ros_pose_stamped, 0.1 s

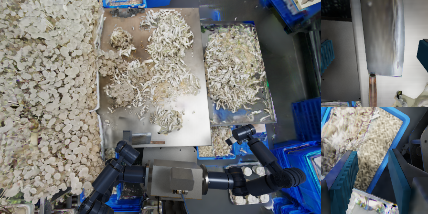R 257 -426 60, -24 -9 -97, -57 82 7, 26. L 188 315 165, -1 2 -100, 100 7 -1, 71. Camera 290 123 1242, 15 1 -99, 8 -100 1
right_pose: {position: {x: 0.2572, y: -0.4261, z: 0.0597}, orientation: {x: 0.298, y: -0.945, z: 0.007, w: 0.131}}
right_gripper: {position: 0.0256}
left_pose: {position: {x: 0.1880, y: 0.3152, z: 0.1647}, orientation: {x: -0.683, y: -0.730, z: -0.002, w: 0.011}}
left_gripper: {position: 0.0708}

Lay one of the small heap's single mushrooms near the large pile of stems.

right_gripper: {position: 0.0250}
left_pose: {position: {x: 0.1882, y: 0.3152, z: 0.1649}, orientation: {x: -0.683, y: -0.730, z: -0.002, w: 0.011}}
left_gripper: {position: 0.0699}
